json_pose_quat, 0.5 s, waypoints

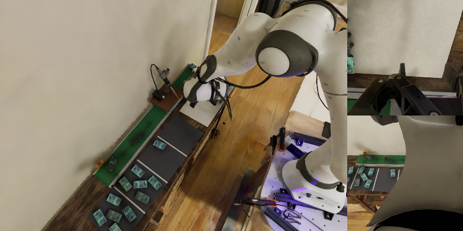R 545 -169 74, 15 0 -99, -3 100 0, 59. Camera 311 430 993, 27 -43 -86, -85 -53 0
{"arm": {"position": [0.545, -0.169, 0.074], "rotation": [0.077, -0.016, 0.997, 0.001], "gripper": 0.059}}

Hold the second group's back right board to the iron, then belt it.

{"arm": {"position": [0.545, -0.095, 0.081], "rotation": [0.083, 0.013, 0.996, -0.001]}}
